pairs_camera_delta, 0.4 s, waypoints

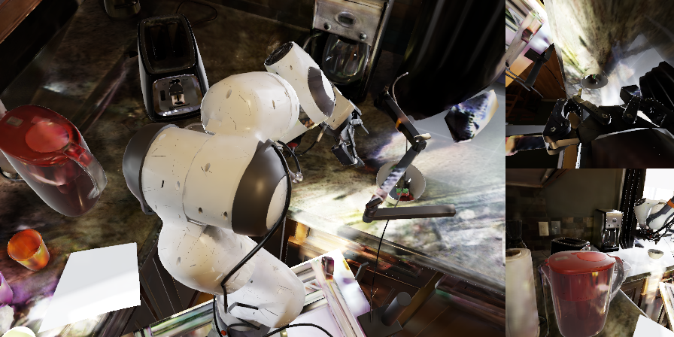R 261 -43 1198, 60 54 59, 22 -82 53, 88. Camera 1145, 0 -54 -84

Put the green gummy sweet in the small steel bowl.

position x=-1 y=+0 z=-1 rotation rx=-0.2 ry=+0.0 rz=+0.0
